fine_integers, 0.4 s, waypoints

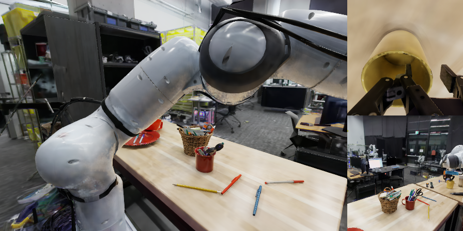R 429 -672 83, 7 -13 -99, 87 50 -1, 42. Camera -101 -386 409, 65 72 -24, 75 -67 0
42873,-67180,8307,15067,26068,-1242,4217

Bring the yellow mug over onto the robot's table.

43151,-67301,8124,14966,25886,-1315,4189
